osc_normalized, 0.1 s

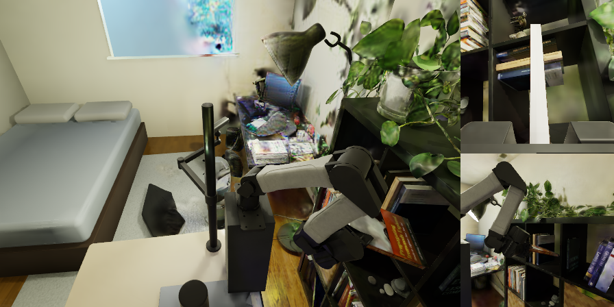R 351 -108 193, 81 57 -15, 26 -11 96, 14. Camera -106 -556 838, 7 83 -56, 100 -9 0

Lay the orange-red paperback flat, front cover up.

[0.000, 0.000, 0.000, 0.000, 0.000, 0.000, 1.00]
